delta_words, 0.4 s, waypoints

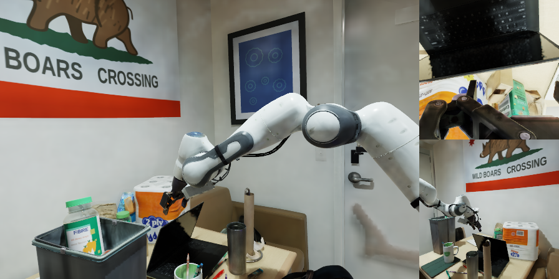R -153 334 937, -30 90 31, -68 2 -73, 89. Camera 601, 0 5 100, 100 3 0

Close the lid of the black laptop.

R left 48 down 44 away 30 tipnear 2 ccw 1
